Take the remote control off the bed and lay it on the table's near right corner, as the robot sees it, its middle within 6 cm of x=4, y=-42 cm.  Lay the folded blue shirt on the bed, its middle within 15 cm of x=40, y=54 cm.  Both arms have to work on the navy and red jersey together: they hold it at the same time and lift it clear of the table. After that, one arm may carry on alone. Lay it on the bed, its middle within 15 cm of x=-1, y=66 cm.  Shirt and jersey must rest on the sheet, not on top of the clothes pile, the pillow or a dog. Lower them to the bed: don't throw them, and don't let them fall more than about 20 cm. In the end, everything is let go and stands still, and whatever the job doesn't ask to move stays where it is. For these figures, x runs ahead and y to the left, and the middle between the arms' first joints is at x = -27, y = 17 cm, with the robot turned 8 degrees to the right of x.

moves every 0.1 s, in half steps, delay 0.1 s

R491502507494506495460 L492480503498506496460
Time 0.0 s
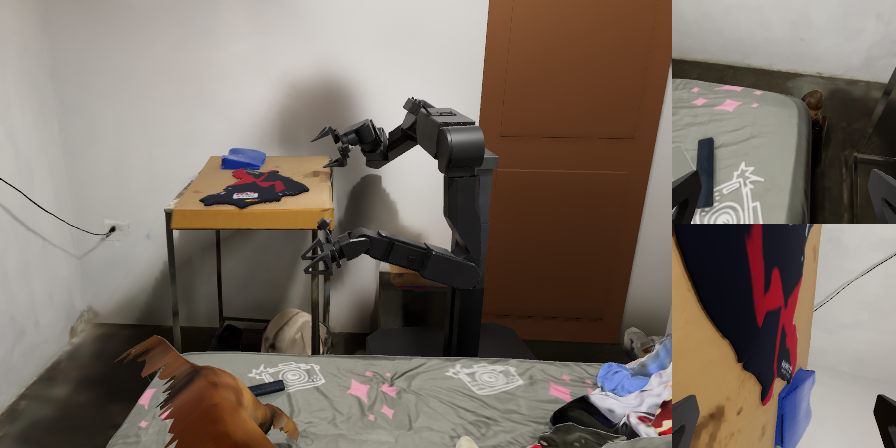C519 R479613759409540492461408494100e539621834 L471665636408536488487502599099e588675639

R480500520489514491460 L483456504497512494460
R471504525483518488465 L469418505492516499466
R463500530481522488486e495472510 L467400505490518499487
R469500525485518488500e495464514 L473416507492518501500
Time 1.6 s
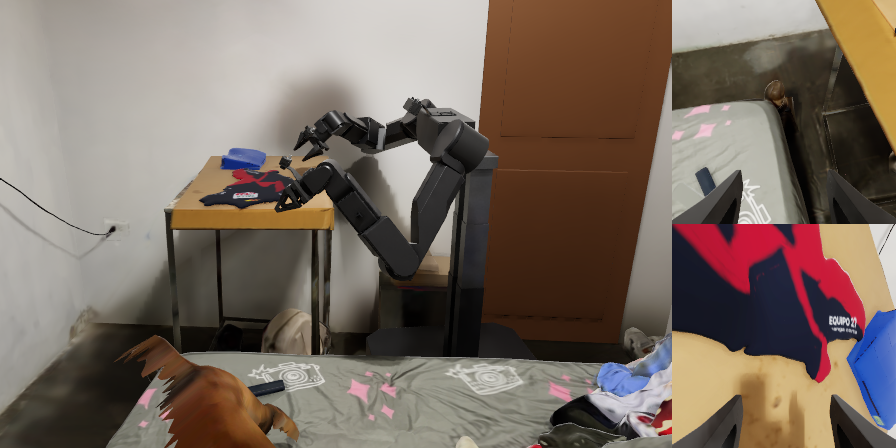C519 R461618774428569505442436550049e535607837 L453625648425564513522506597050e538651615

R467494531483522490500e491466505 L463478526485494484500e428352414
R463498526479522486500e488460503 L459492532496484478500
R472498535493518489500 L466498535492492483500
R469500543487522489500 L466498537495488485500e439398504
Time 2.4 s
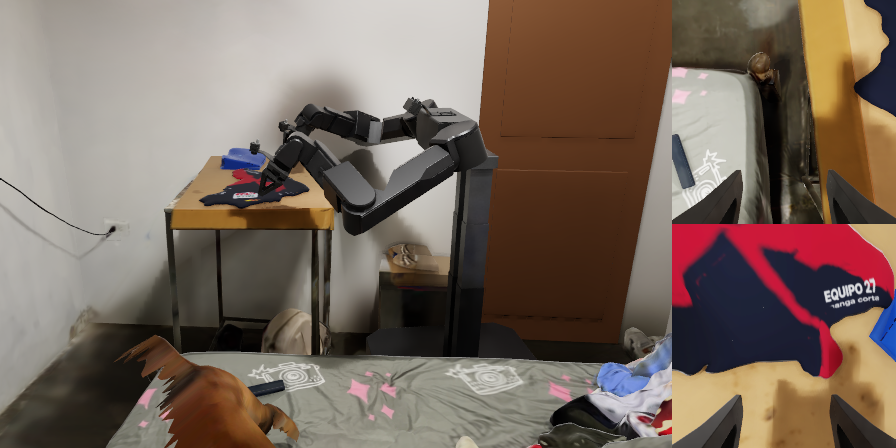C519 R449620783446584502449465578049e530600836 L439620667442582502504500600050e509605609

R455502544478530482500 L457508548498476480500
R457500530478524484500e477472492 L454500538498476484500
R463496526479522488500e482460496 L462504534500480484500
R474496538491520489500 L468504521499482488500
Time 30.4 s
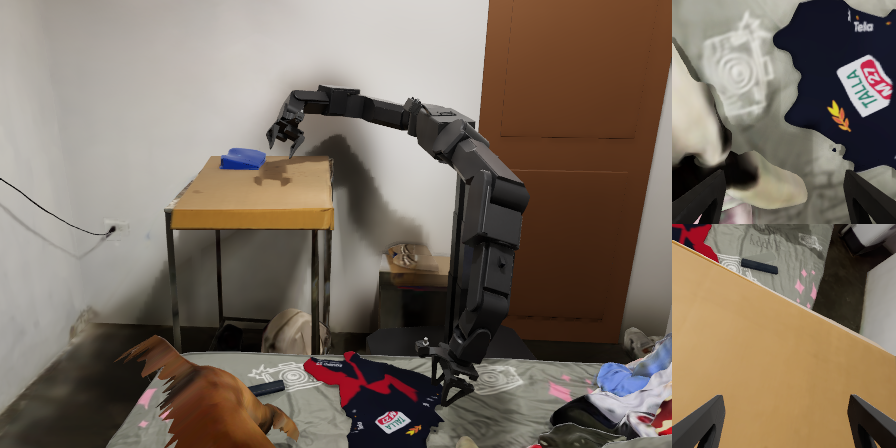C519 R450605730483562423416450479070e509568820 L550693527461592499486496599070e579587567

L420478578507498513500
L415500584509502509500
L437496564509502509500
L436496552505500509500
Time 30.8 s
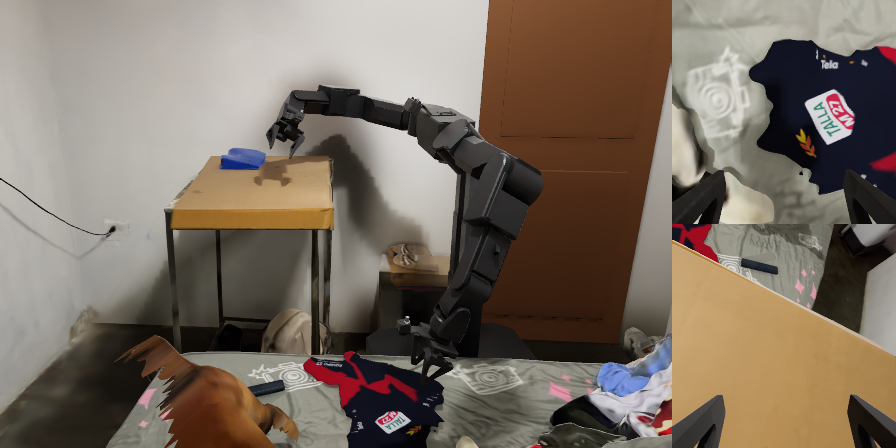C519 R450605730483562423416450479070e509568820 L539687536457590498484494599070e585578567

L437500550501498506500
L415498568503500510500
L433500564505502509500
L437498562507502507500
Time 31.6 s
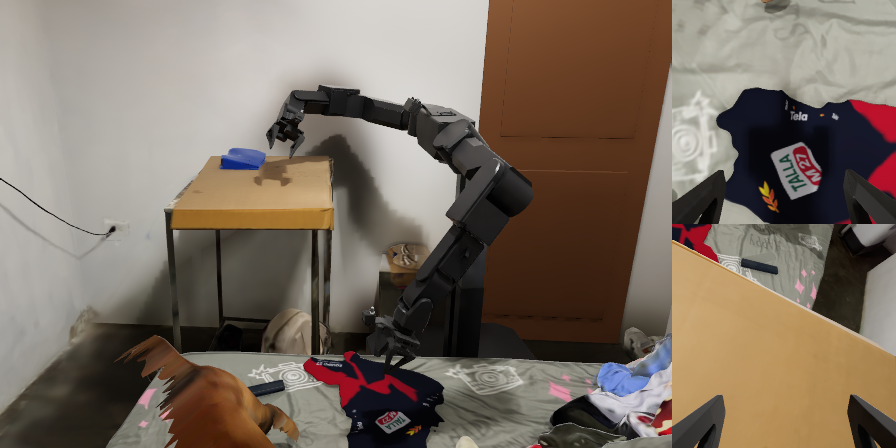C519 R450605730483562423416450479070e509568820 L519690549454588492478497597070e581582567

L435494550499498506500
L421494562501498508500
L435496564507504509500
L442498560505504507500e484524502
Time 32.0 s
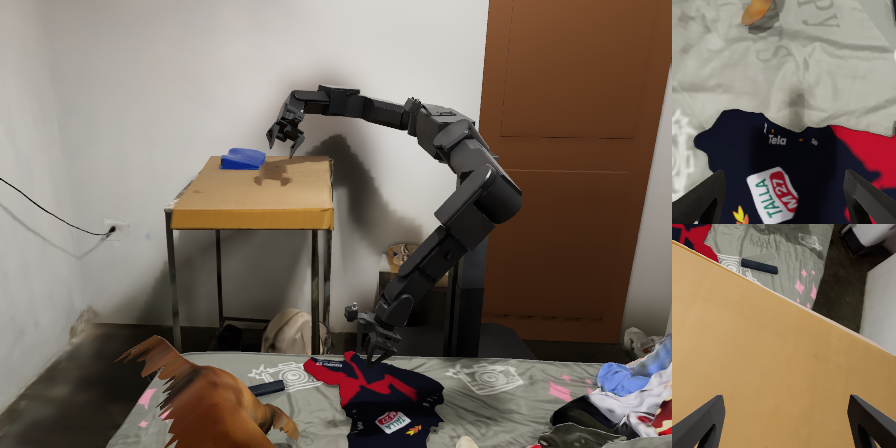C519 R450605730483562423416450479070e509568820 L509691556452587489475498597070e576585567

L439498546500496504500e482528502
L434504560501498506500
L447504563506504505500
L446502557504504504500
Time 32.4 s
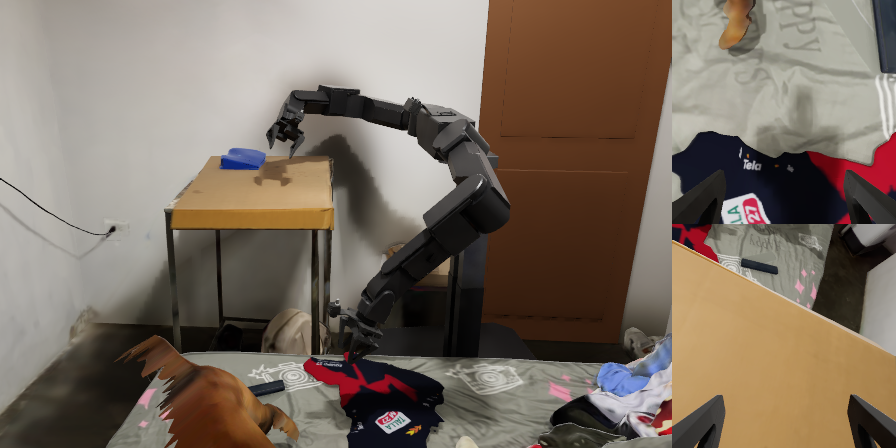C519 R450605730483562423416450479070e509568820 L498692563451586487471498596070e571591568

L439502546499498506500
L424500553501498508500
L439500550503502506500
L446502539501500506500
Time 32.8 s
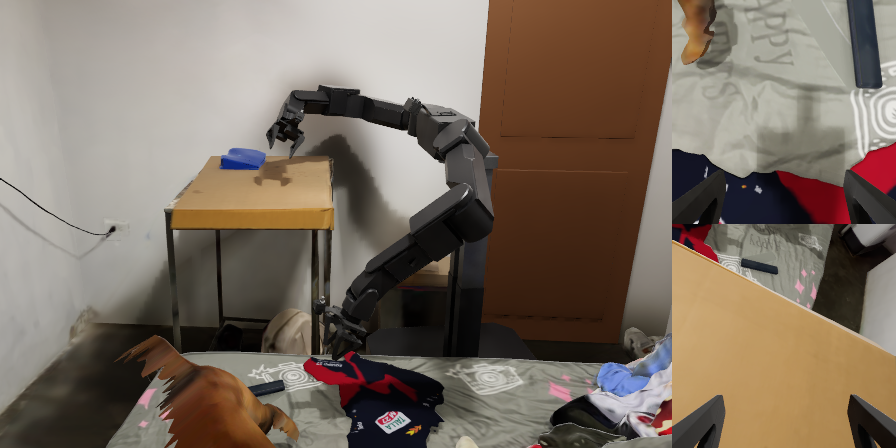C519 R450605730483562423416450479070e509568820 L489695572450586486471498596070e564597570

L445506527497496506500
L432510531497494506500
L442504536501498506500
L447510529
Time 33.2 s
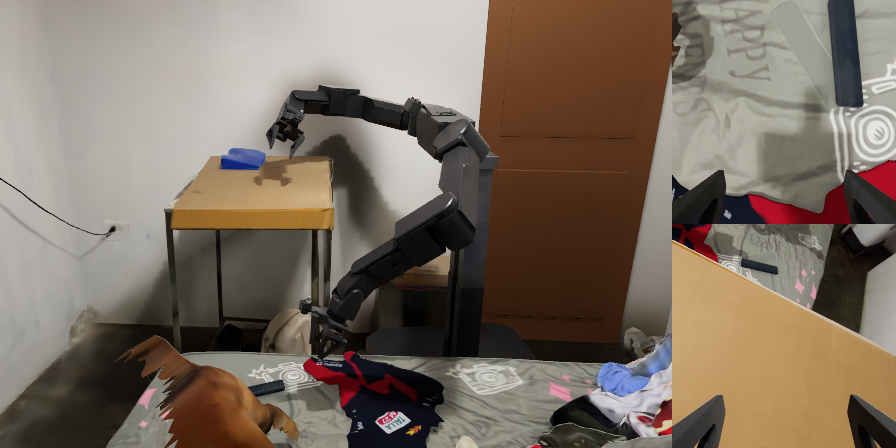C519 R450605730483562423416450479070e509568820 L480699579449585484469499595070e555603573

L448520517498494504500
L440528516495492506500
L451516531
L459522524
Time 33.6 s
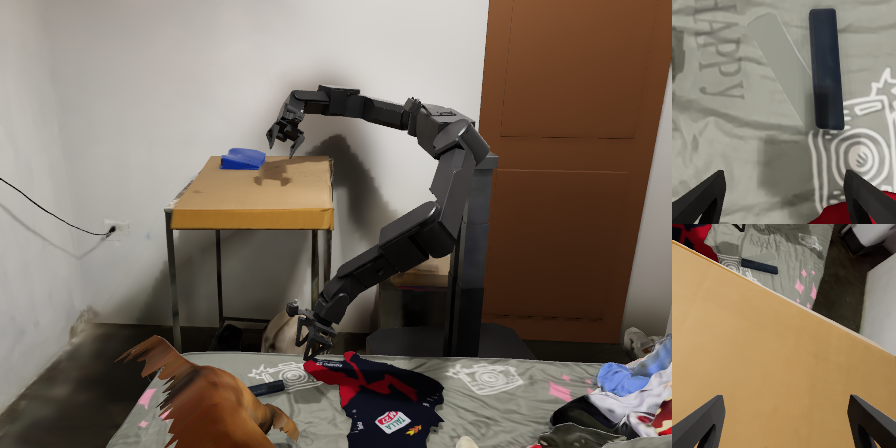C519 R450605730483562423416450479070e509568820 L470704585448583483467499595070e547610578

L459534510e471542529
L455542507498494502500e466550537
L468536521
L475528513500496502500
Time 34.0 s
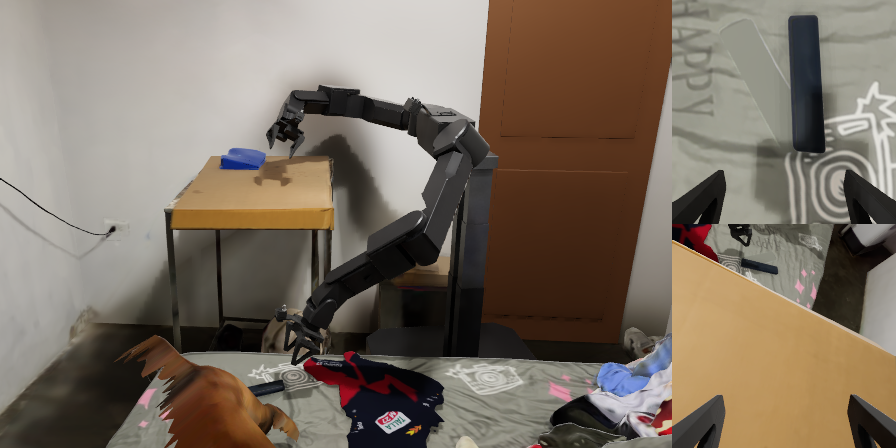C519 R450605730483562423416450479070e509568820 L463711589447583482466499594070e541617584

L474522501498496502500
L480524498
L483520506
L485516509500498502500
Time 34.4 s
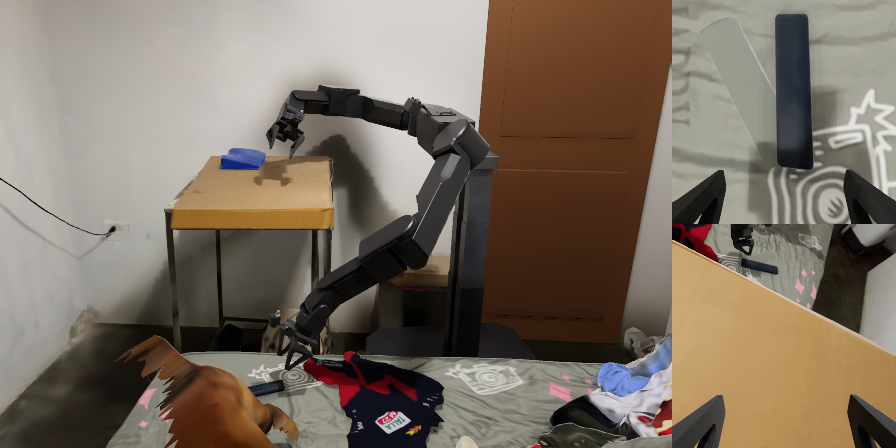C519 R450605730483562423416450479070e509568820 L458716591447583481465499594070e536622589

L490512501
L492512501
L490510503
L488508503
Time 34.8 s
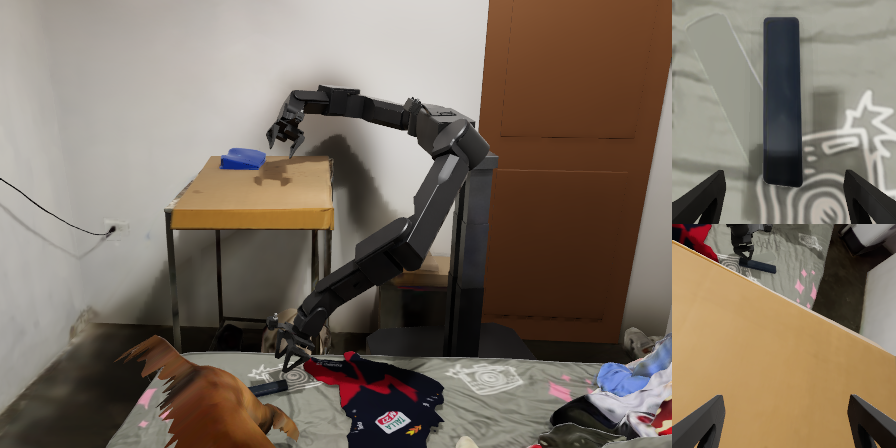C519 R450605730483562423416450479070e509568820 L457719592447582480464500593070e534624592

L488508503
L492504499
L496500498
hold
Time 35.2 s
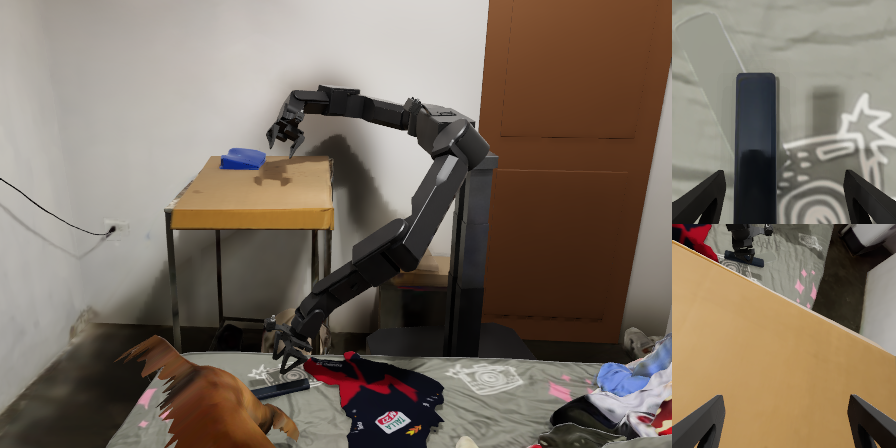C519 R450605730483562423416450479070e509568820 L455721593447582480464499593070e532625594

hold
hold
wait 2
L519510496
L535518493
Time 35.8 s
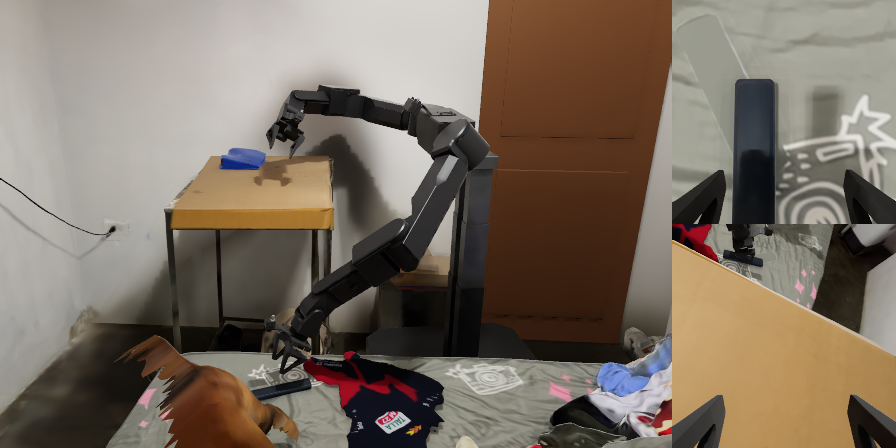C519 R450605730483562423416450479070e509568820 L455720593446582480464499593070e533626594

L554534499500500498500
L556532500
L545528509
L523514514
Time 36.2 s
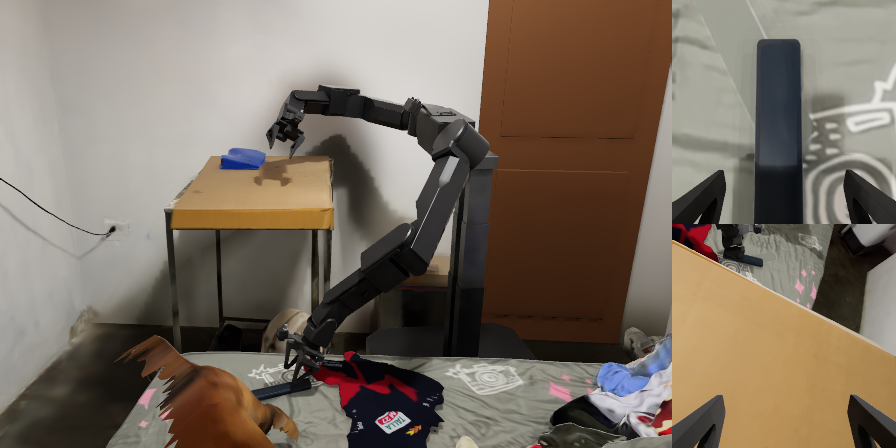C519 R450605730483562423416450479070e509568820 L464727591447582478463501593070e537628592

L509514513
L501516512
L505524507
L506524501
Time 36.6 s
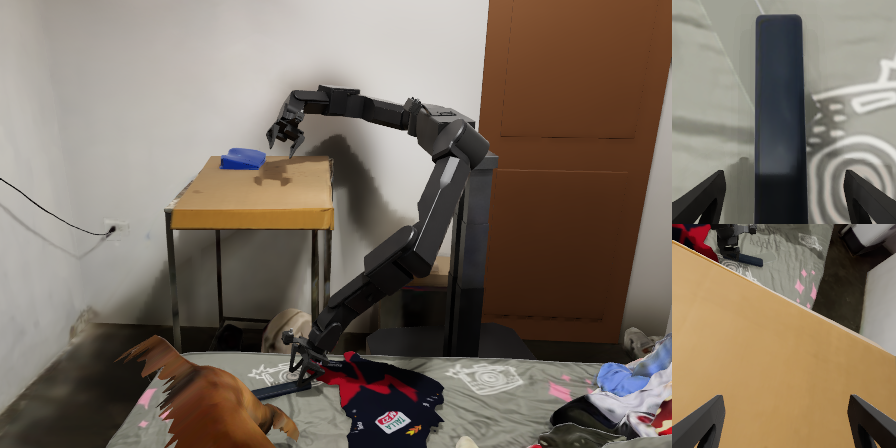C519 R450605730483562423416450479070e509568820 L466730591446582479464500593070e538630592

L503520506
L502518504
L502518504
L502518502
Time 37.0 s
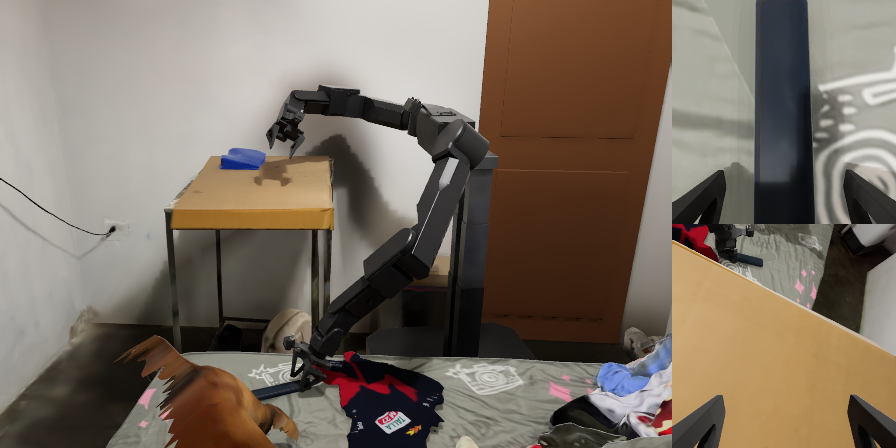C519 R450605730483562423416450479070e509568820 L467734591446582479464500593070e538632594

L502514502
L502508504
L499504506
L499502506
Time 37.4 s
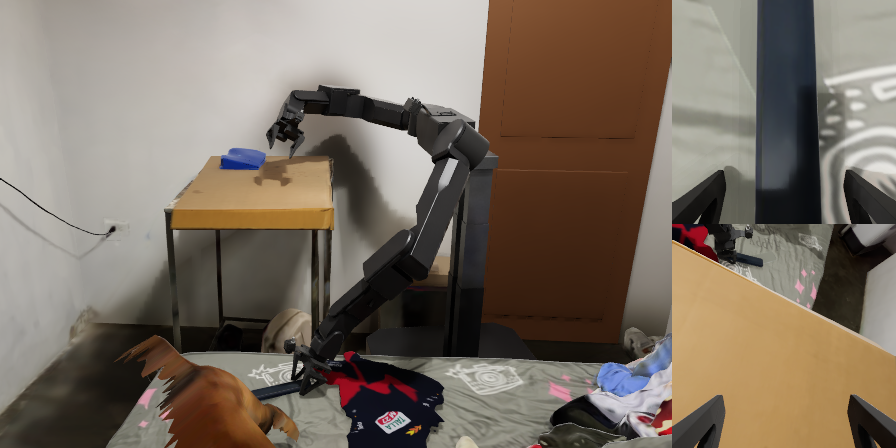C519 R450605730483562423416450479070e509568820 L468736591446582479464500593070e538634596

L499502506
L499502506
L499502506
L499502506
L500502504
hold
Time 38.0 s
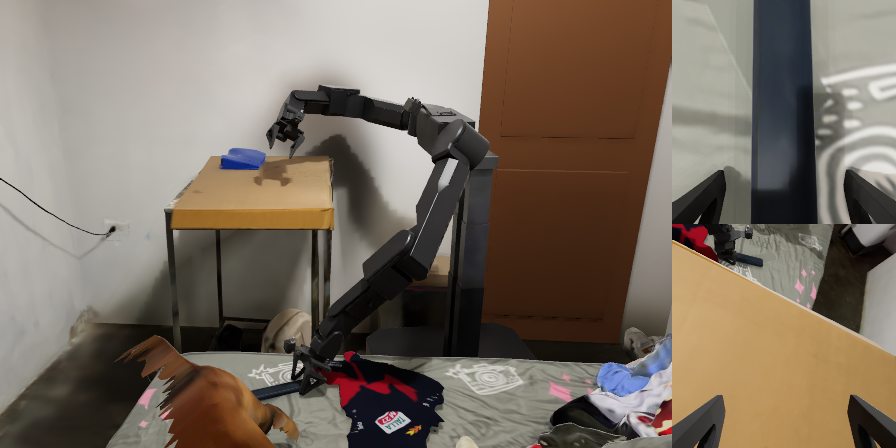C519 R450605730483562423416450479070e509568820 L467736592446582479464500593070e537634596

hold
hold
L500500500500498500460
L500500500500498500460
L500500502500500500460
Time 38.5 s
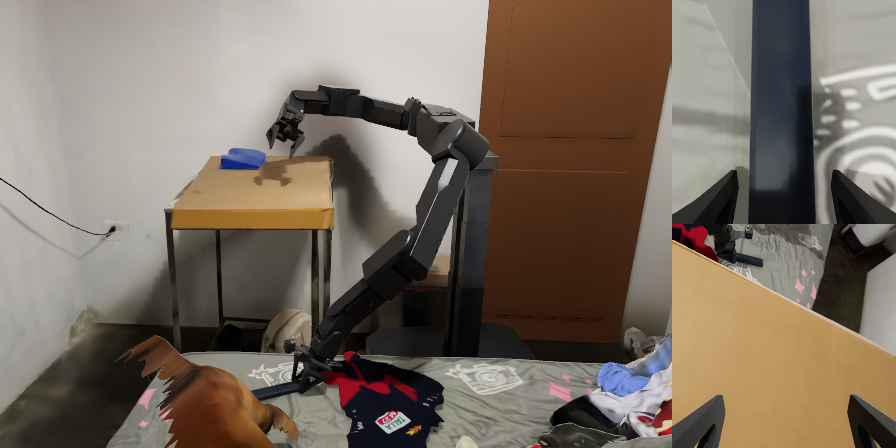C519 R450605730483562423416450479070e509568820 L467736592446582479463500593045e537634596

L500500502500500500466
L500500500500500500466
L500500500500500500466
hold
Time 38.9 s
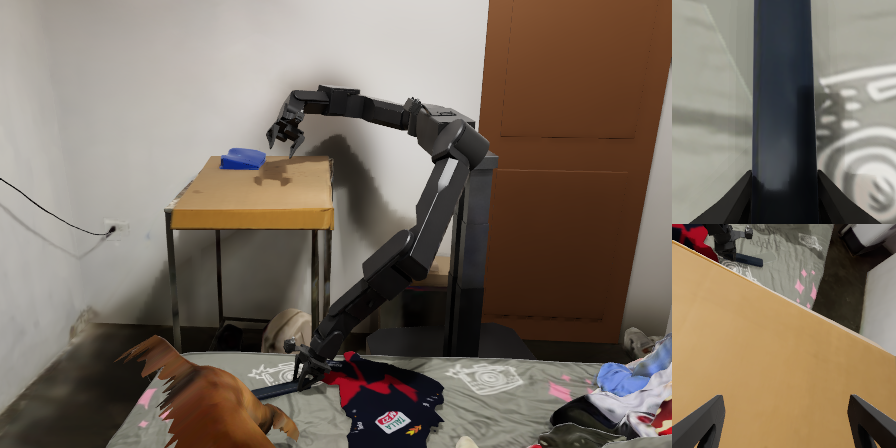C519 R450605730483562423416450479070e509568820 L467736592446582479463499593035e538633595

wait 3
L505472507498504500490
L511446513498508500490
L509406531500516504490
L509382529497520506490
L495368546499526508490
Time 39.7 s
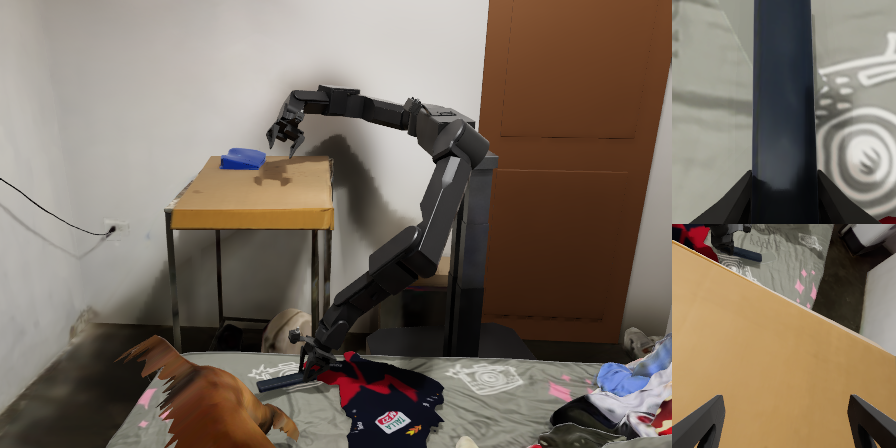C519 R450605730483562423416450479070e509568820 L472726592447582478466504594035e542627589

L493370554499528508490
L492374556499528506490e532438459
L493374546497528506490e536440461
L488370541499526510490
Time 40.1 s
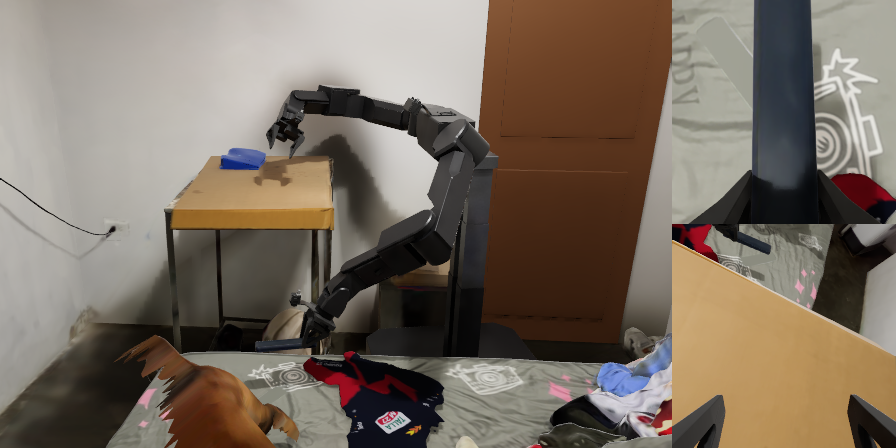C519 R450605730483562423416450479070e509568820 L472704599443581484483507598035e547614579

L482364536495528510490
L484366537495528510490
L492374537495530508490
L494378536493530505490
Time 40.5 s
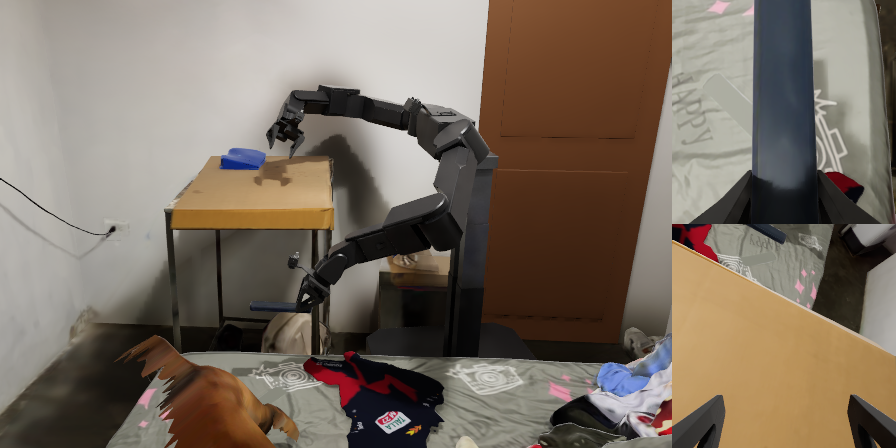C519 R450605730483562423416450479070e509568820 L468679604438578491500511599035e552602574

L491372531493528509490e536452482
L489372531493528509490e536460486
L487370531495526510490
L482366534493528511490
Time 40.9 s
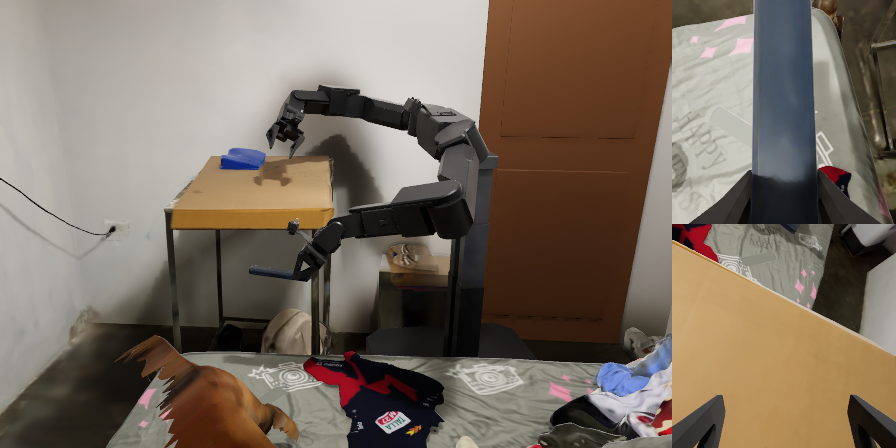C519 R450605730483562423416450479070e509568820 L467658609436577500519516597035e557593571

L482364540493530513490
L485372551493532513490
L484378557491532513490
L483388571489534513490
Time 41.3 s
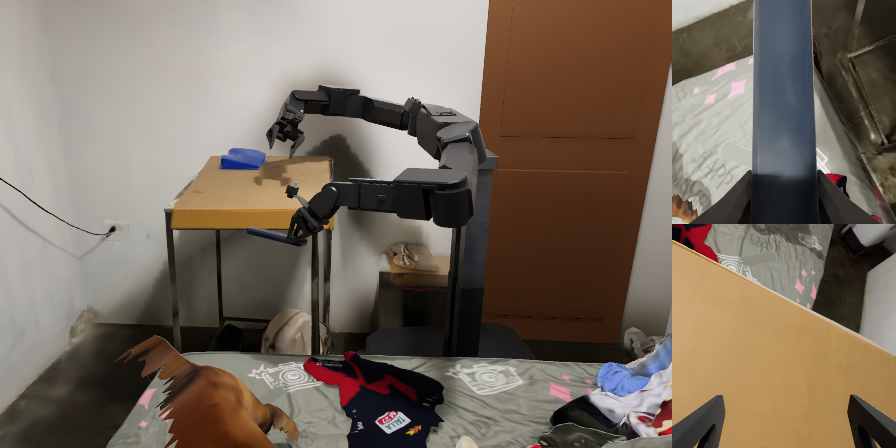C519 R450605730483562423416450479070e509568820 L464636617434575509538522590035e559586570

L481396585489538513490
L484422595493536511490e458502514
L488440581493528509490e458506514
L492454576495526508490
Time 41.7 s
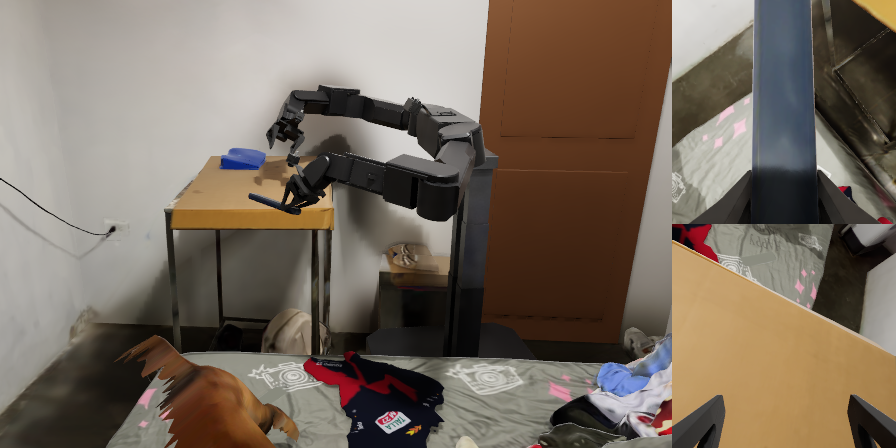C519 R450605730483562423416450479070e509568820 L460619631433572519555531577035e553583572

L497472552495518506490
L493472552495516508490
L494476562493520507490
L492476582493526505490
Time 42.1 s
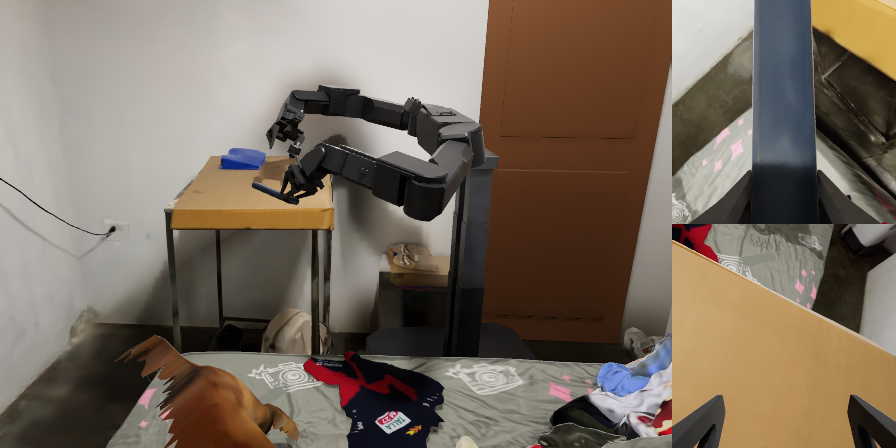C519 R450605730483562423416450479070e509568820 L459616641435572525564535568035e547584574

L494480556495518506490
L491488547495514506490
L491496553492514503490
L489496573492520503490e444510533
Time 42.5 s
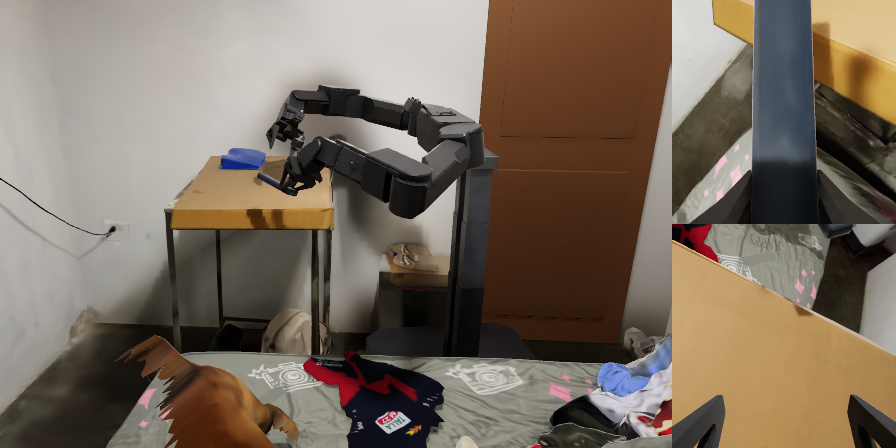C519 R450605730483562423416450479070e509568820 L458614654437571531572539558035e539584579

L492492558495516506490e461510524
L489490545499510506490
L487496549496514504490
L487498571494520503490
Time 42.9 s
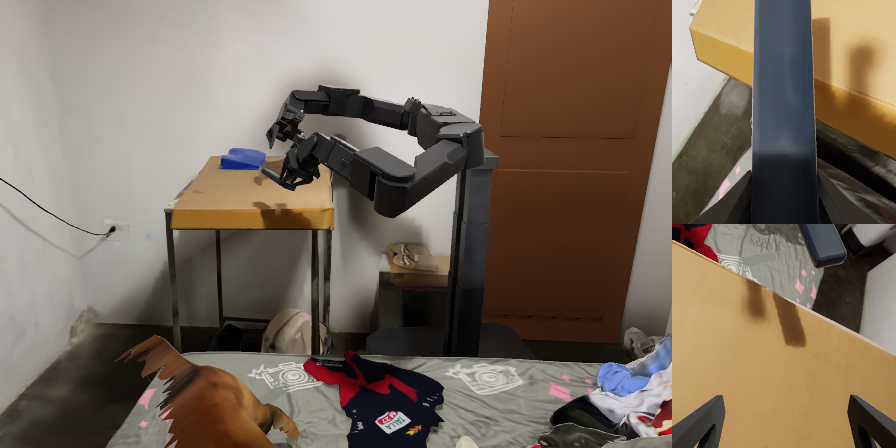C519 R450605730483562423416450479070e509568820 L457613666439571535577542548035e530585584

L491496553496514504490
L489494545496512504490
L485494549493514505490
L483494565493516505490
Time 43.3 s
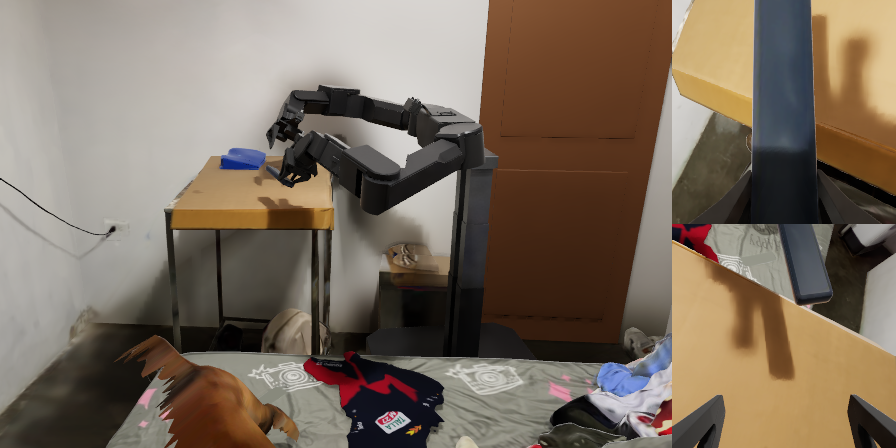C519 R450605730483562423416450479070e509568820 L455614678442571540581545538035e522586590

L493494554496514504490e464502537
L491494533496508504490e475502526
L487492529498506504490
L487496527496508502490
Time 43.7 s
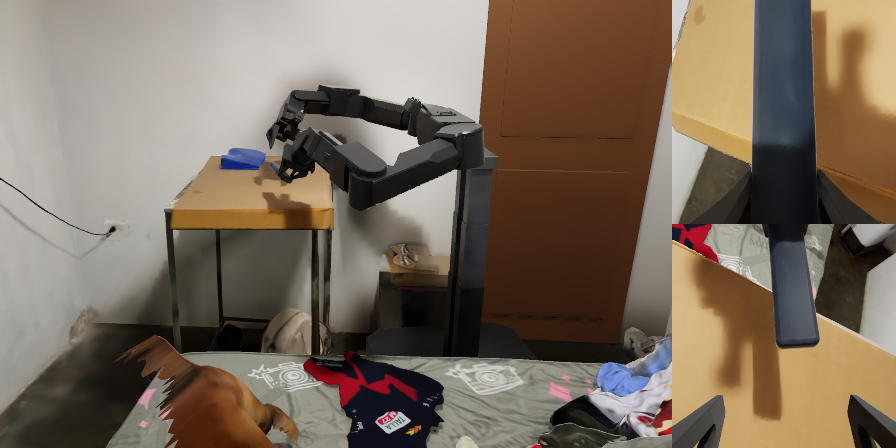C519 R450605730483562423416450479070e509568820 L454614688445571543584547528035e515586597

L493496531496508502490
L492494521498504504490
L493492513498504504490
L493494511
